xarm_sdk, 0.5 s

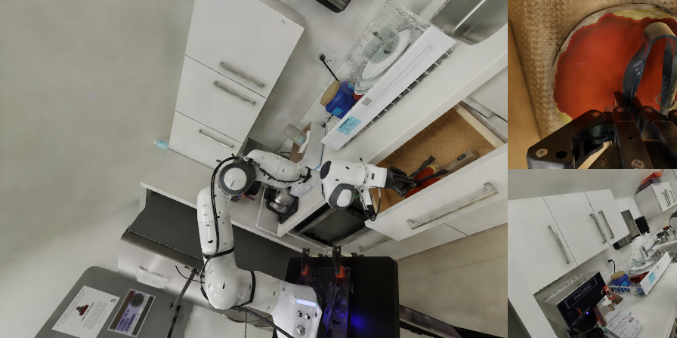R 487 -310 -125, 19 -24 -95, 96 27 12, 8. Camera -19 -764 544, 50 85 -16, 30 -34 -89
arm.set_servo_cartesian([486.6, -310.2, -124.6, 172.6, 16.5, 103.5])
arm.set_gripper_position(80)

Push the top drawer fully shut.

arm.set_servo_cartesian([485.6, -306.3, -121.0, 172.3, 17.6, 105.5])
arm.set_gripper_position(256)
